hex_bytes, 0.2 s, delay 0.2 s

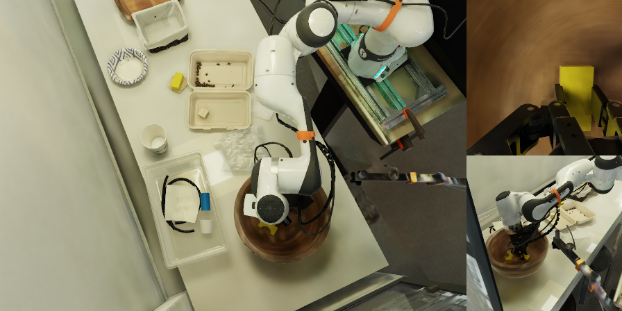R 148 1255 145, 15 98 12, 61 0 -80, 29. Camera 1296, 0 97 25, 100 0 0

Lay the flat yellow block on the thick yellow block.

8527766547F67FE7E3FEF
